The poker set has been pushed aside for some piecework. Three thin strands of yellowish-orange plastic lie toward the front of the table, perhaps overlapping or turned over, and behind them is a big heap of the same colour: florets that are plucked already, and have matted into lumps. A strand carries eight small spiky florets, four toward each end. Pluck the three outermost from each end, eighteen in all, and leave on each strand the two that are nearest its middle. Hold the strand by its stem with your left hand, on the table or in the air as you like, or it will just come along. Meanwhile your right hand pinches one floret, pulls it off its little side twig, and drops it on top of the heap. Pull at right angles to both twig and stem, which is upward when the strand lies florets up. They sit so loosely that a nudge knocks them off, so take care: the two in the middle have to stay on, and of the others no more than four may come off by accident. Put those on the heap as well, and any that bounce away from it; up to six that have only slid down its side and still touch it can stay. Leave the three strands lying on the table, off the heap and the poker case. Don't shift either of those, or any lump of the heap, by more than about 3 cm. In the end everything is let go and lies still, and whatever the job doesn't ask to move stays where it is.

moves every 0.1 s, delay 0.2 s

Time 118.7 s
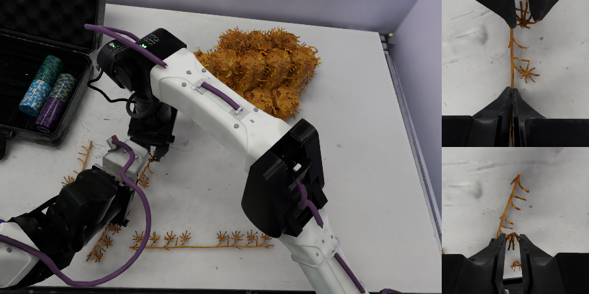C561 R491662342504599515599499485016 L479676323536556574590501455003

R563414570533495500490 L502493502502500498519
R563417571536494500490 L502492502502500498519
R566430572536493499490 L504488504502500498517
R569445573536494497490 L505483505503500497500
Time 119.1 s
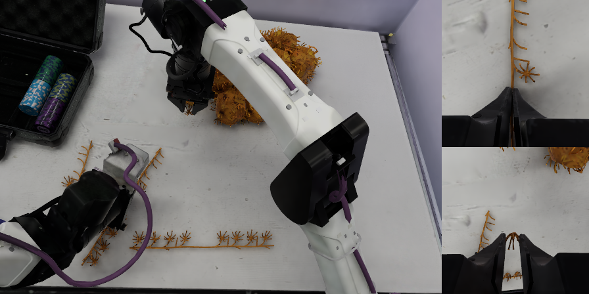C561 R509644360504593537599501486016 L478677323535558574590502456020

R567461576534495496490 L505482505503500497500
R565471578534496496490 L505480505503500497500
R548478573531497496490 L506476506503500497500
R534482565528497497490 L507473507503500497500
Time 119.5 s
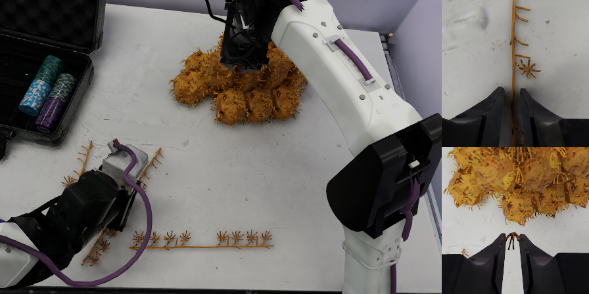C561 R531637378507581558599500489016 L477677321534560572590502456021

R513479550524497498490 L507471505501500498500
R500482538519497499490 L507471503498501499500
R497485525514497500490 L507471502490501502500
R498490517510498500490 L507473501482500506500
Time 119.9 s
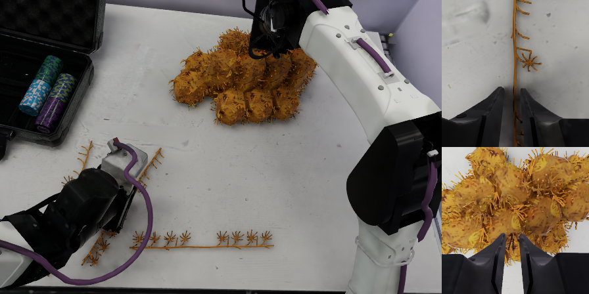C561 R540637392508570571600498490016 L476675320533564570589503455021

R499494512507499500490 L504478500473499510500
R500495509505499500490 L499486496466498514500
R500494509505500500490 L492501489458498519506
R500494508505500500490 L488510484453498522506
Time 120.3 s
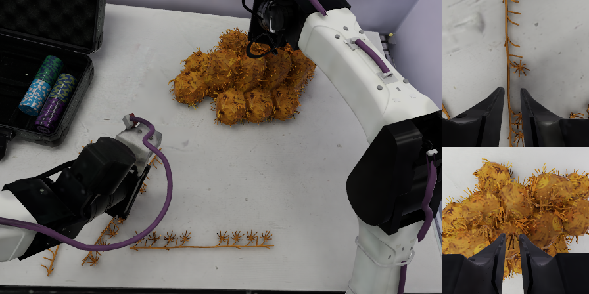C561 R539636394507567574600499491016 L480666323528578556588502453021

R501495508504500500490 L488513483455498521505
R501497505 L488514485459498519500
R501498503501500500540 L489512485469498515500
R501499501500500500540 L490508488477499511500
